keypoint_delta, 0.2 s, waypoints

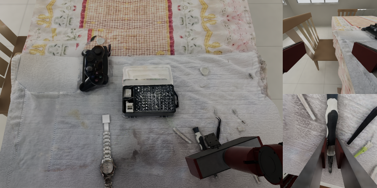R 181 609 66, -6 99 16, 95 0 32, 14. L -488 527 106, -1 37 93, 100 2 0, 92. Camera 624, -1 92 38, 100 1 0

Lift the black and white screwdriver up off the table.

R500496500513500504487500495 L500499500460498499541500499
